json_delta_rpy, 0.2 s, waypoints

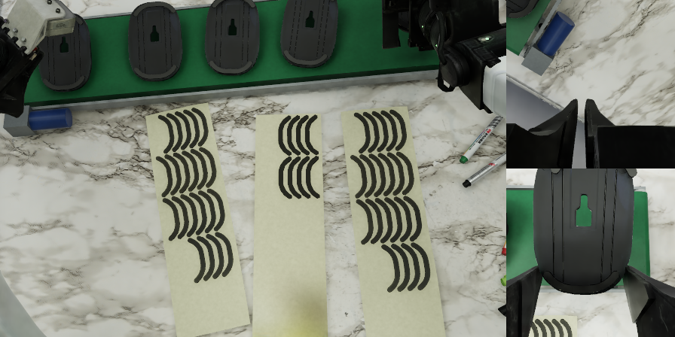R 532 -147 131, 83 9 -55, 11 -99 0, 79. L 384 403 160, 16 -18 -97, -72 -70 1, 9. Camera 4 0 852, 38 10 -92, 4 -99 -9

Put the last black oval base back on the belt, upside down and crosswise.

{"right": {"position": {"x": 12.6, "y": -11.8, "z": -29.9}, "rotation": {"roll": -0.6, "pitch": -0.7, "yaw": -0.5}, "grip": 0.72}, "left": {"position": {"x": 0.0, "y": -0.1, "z": 0.0}}}
